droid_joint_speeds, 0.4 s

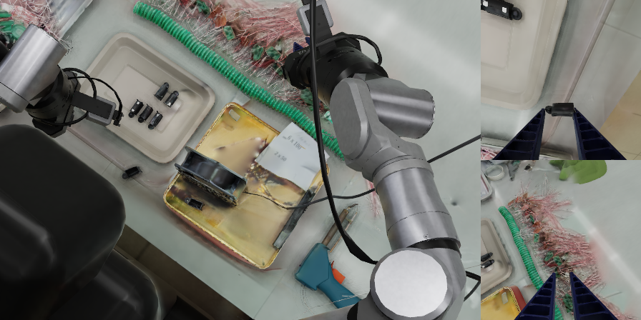R joints -97 -62 97 -87 54 -28 57, 518 -67 219, 35 61 -71, 87 -50 -1, 20. L joints -67 75 -95 -135 -124 -64 -107, 198 235 50, -1 0 -100, -94 -34 1, 36. Camera 156 -201 1197, 14 10 -98, 58 -81 0

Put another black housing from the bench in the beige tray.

[0.00, 0.00, 0.00, 0.00, 0.00, 0.00, 0.00, 0.81, -0.24, -0.34, 0.09, 0.47, 0.37, -0.02, 0.48, 0.71]
